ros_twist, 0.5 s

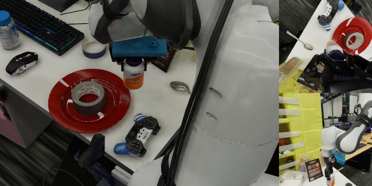R 350 381 138, 0 1 -100, -59 80 1, 63. Camera -229 -17 875, 53 35 -77, 56 -83 1

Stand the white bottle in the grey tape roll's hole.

twist: {linear: {x: -0.084, y: 0.087, z: -0.007}, angular: {x: 0.00, y: -0.01, z: 0.17}}
gripper: {position: 0.023}
